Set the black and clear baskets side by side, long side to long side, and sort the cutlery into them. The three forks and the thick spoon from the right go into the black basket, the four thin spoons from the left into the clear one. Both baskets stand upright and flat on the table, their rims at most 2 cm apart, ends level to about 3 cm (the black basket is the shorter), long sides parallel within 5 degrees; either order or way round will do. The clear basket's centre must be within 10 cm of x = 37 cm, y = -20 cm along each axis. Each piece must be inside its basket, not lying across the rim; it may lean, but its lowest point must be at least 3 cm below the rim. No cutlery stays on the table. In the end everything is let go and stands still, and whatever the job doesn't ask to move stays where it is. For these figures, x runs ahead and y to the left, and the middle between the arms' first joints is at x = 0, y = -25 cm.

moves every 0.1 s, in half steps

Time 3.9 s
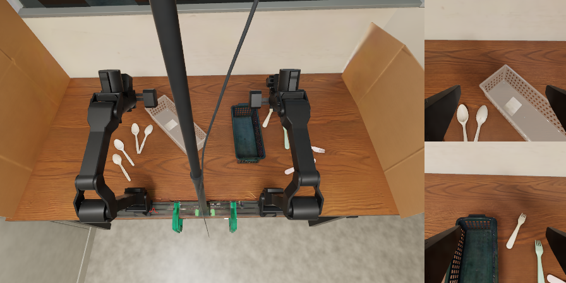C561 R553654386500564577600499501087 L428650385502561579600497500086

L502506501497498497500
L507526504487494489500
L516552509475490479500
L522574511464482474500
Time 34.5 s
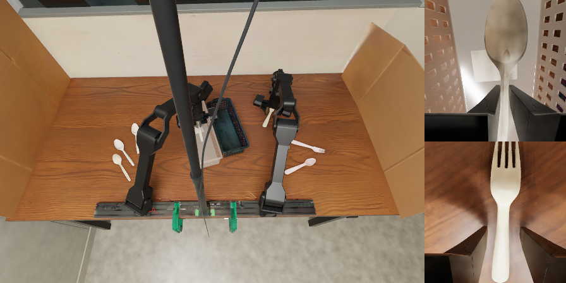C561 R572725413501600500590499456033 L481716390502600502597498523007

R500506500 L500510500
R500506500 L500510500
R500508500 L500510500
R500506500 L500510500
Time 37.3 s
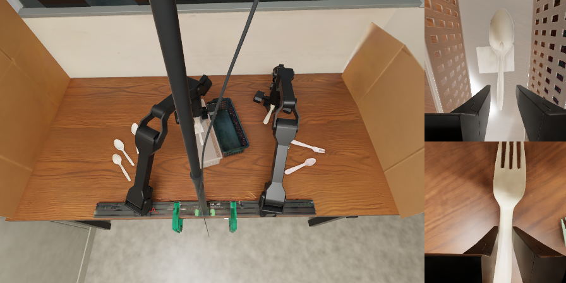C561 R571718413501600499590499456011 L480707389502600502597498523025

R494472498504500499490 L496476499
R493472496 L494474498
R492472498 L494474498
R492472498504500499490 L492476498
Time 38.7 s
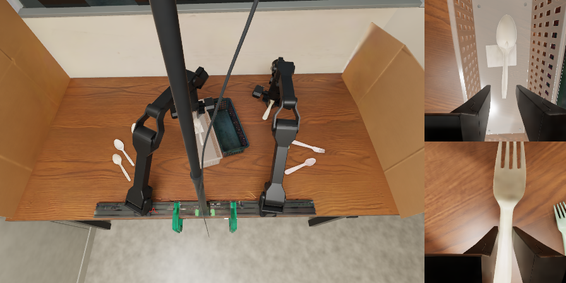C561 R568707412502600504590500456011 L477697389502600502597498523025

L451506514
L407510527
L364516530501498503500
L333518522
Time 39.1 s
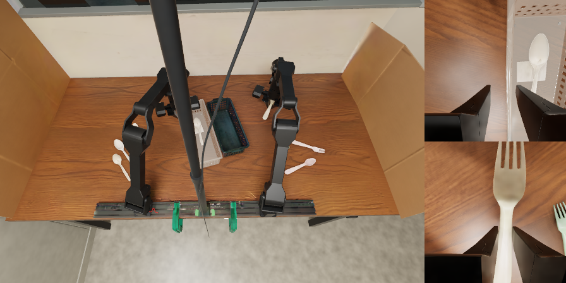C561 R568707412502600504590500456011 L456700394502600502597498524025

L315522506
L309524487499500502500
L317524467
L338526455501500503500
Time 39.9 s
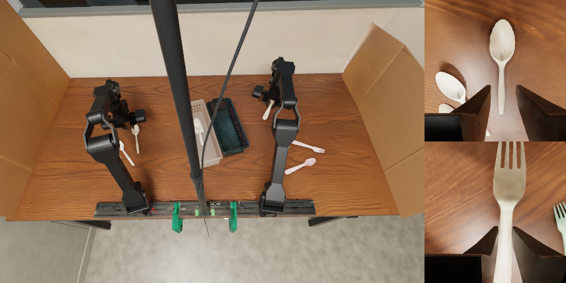C561 R568707412502600504590500456011 L401707383501600502597499524025

hold
hold
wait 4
R484498499502494501490
R439492493500478500490
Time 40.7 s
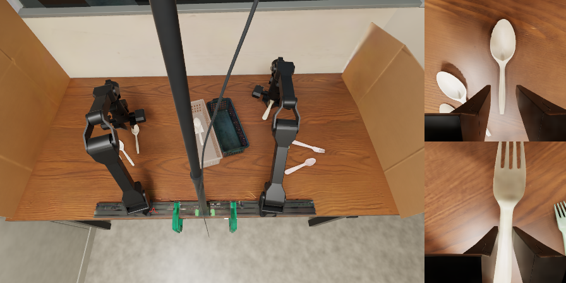C561 R566707412502600504591500458011 L401707382500600503597499524025

R383484484498460499490
R340476470496444499490
R323474450494434498490
R326476434494432498490
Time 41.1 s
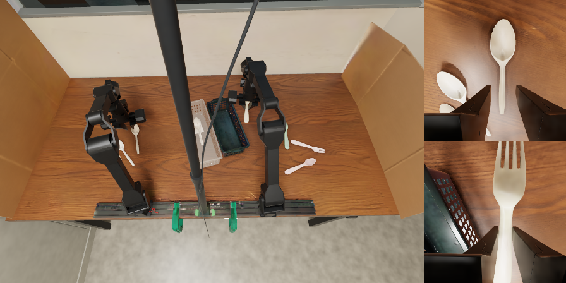C561 R534702405501600502600499497011 L401707383500600503597499524025

R347478426494438498490
R383482433496450499490
R430488455498468499490
R473496481500488500490
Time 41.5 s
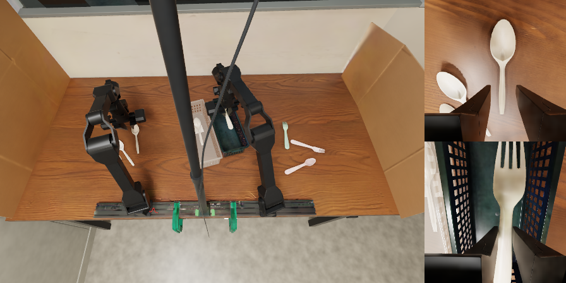C561 R514698394501600500596499527011 L401707383500600503597499524025

R497500495
hold
hold
hold
hold
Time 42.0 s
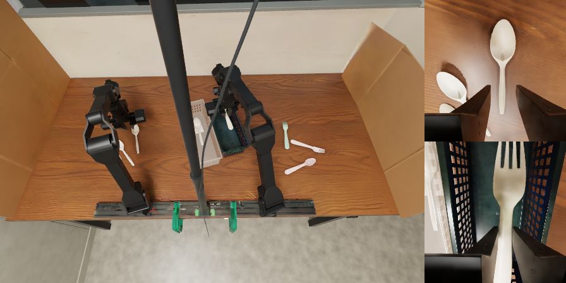C561 R514698394501600500596499527011 L401707383500600503597499524025

R500512500 L501508498499498502511
R500524500 L501520496497498501511
R499530502 L503526497498498499506
R502530501 L501526496
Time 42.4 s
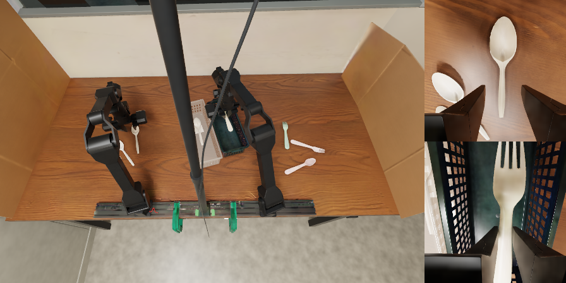C561 R514703393501600500596499527011 L402711382500600502597499525036

R502530501 L502526494
R500528500 L502526494
R499528502 L502524494
R501522503 L503520497
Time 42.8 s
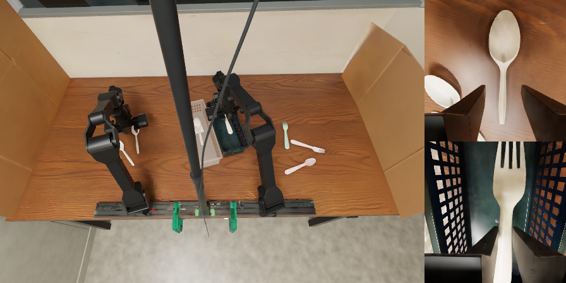C561 R514708394501600500596499526011 L402715381500600502597499525036

R500520500 L503518497
R500520500 L501520496
R502520501 L501518496
R502518501 L501516496
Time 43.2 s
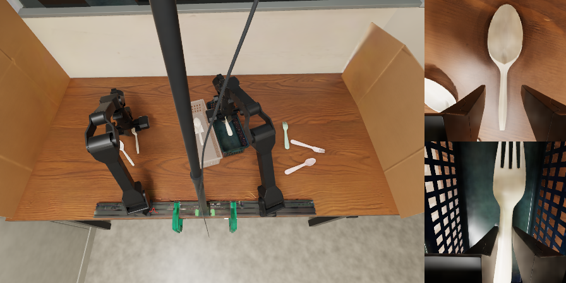C561 R514712394501600500597499526011 L402719381500600502597499525036

R499518502 L501514496
R499516502 L501514496
R502514501 L501514496
R502510501 L501512498
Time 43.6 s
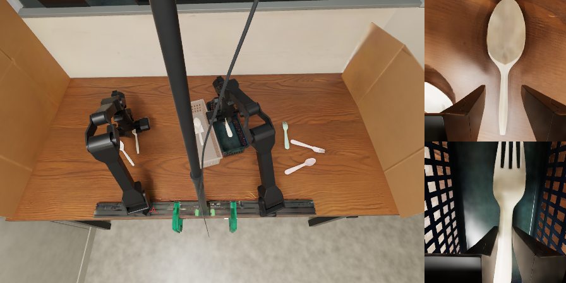C561 R514715394501600500597499526011 L402721380500600502597499525036

R500510500 L501510498
R500510500 L501508498
R500510500 L501508498500498500500
R500510500 L501510496
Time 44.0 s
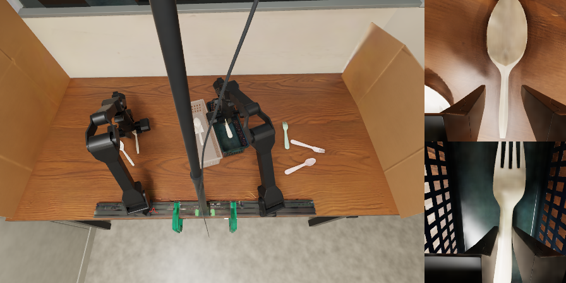C561 R514717394501600500597499526011 L402723380500600502597499526036

R499510502 L501510496
R500510500 L501510496
R502510501 L501508498
R502510501 L501510498
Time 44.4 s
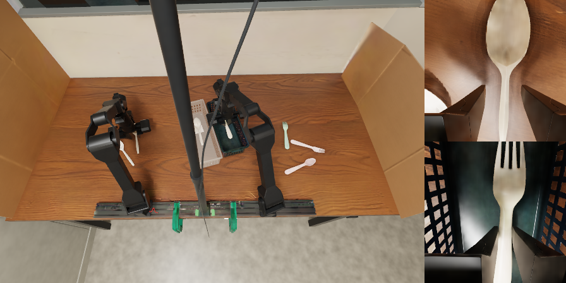C561 R514719394501600500597499526011 L403724380500600502597499526036

R500510500 L501508498
R500510500 L501510496
R500508500 L501506498
R500504500 L501504498
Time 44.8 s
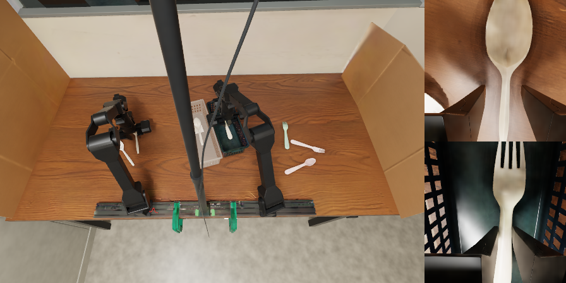C561 R515720394501600500597499526011 L403725380500600502597499526036

hold
hold
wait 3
R500498500501500498514 L500500500500500500464
R500494500501500498514 L500500500500500500464
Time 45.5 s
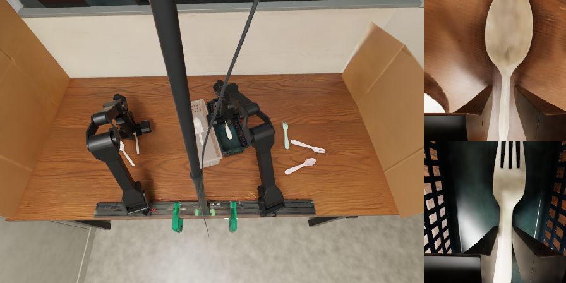C561 R514720394501600500597499526012 L403725379500600502597499526022

R500484500500500500514 L500500500500500500478
R502476501 L500500500500500500493
R503472499 L500500500500500500493
R501472498 L500500500500500500493
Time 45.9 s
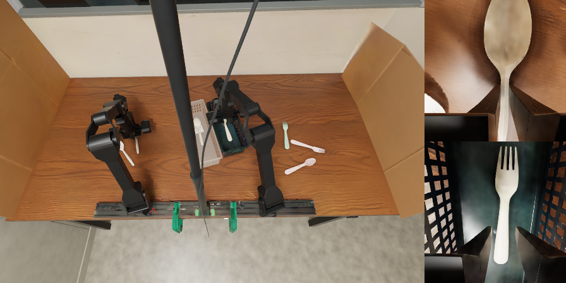C561 R514716394501600500596499526024 L403725379500600502597499526007

R503470499 L503488499
R504470499 L503476499
R504472499 L500470500
R506472500 L502472501
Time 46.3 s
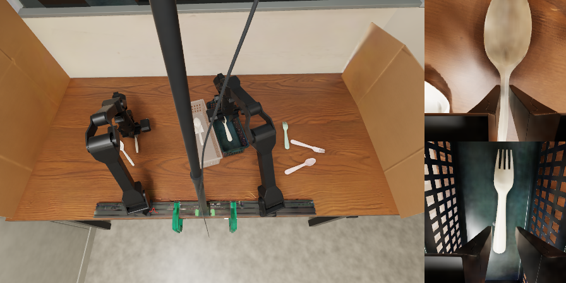C561 R515710394501600500597499526024 L403721379500600502597499526007

R509472499 L504472501
R509470499 L506470500
R507474498 L506472500
R507472498 L506472500500498500493
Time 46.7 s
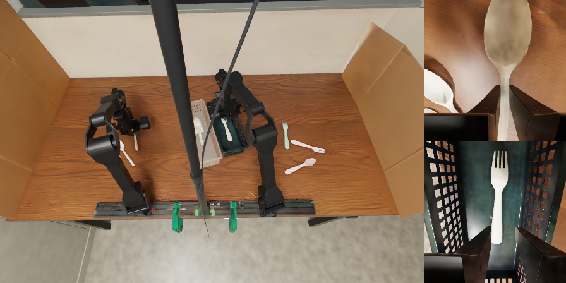C561 R516705393501600500597499526024 L404716379500600502597499526007

R509472499 L509472499
R511472499 L511472499
R506486500 L506484500
R503496499 L501494503
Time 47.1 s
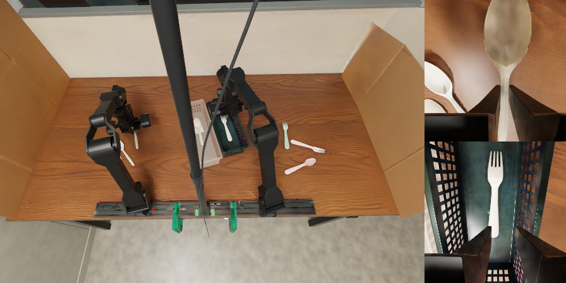C561 R518701393501600500597499526024 L406712379500600502596499526007

hold
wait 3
R517502505
R560506515500508500500
R619512521500516500500
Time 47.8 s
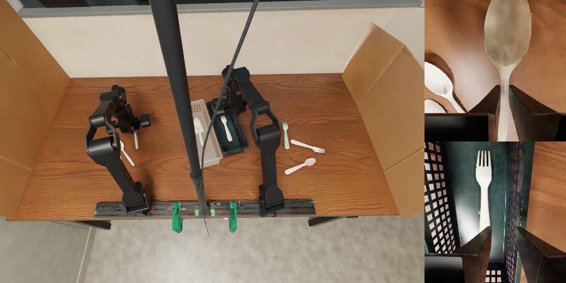C561 R526701395501600500597499523024 L406712379500600502596499527007

R668518518499524497500
R698522504501526498500
R709526485500528500500
R700524465500528500500
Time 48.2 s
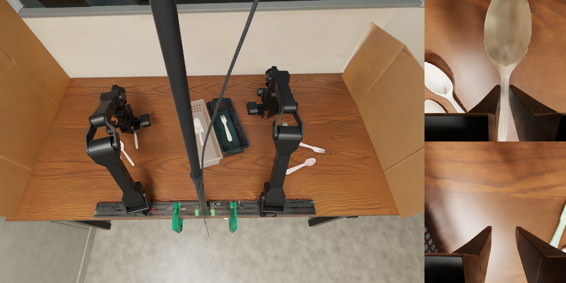C561 R565706394501600500600499504024 L406712379500600502596499527007

R673520450498524499500
R632518450501518498500
R578512466501512498500
R532506485
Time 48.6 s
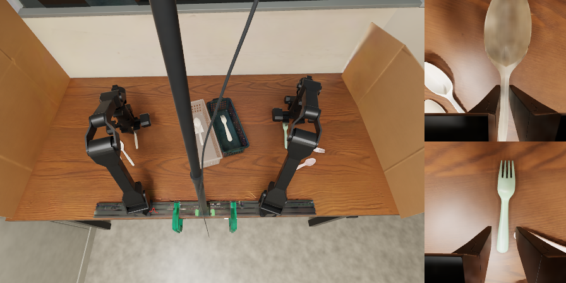C561 R587709386501600500600499493024 L406712379500600502596499527007

R504498499
hold
hold
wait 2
L510498503
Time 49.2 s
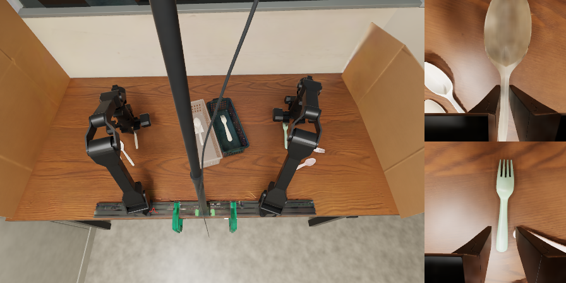C561 R588708386502600500600498493024 L406712379500600502596499527007

L538490512501498498493
L577480522
L612470529
L643464525
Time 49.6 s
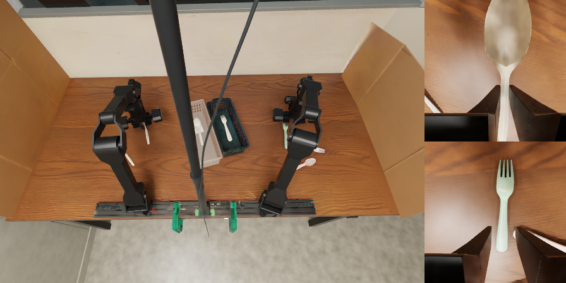C561 R588708386502600500600498493024 L423707384500600502596499527007

L666460511501500498493
L681456493
L681454474
L671458456499500497493
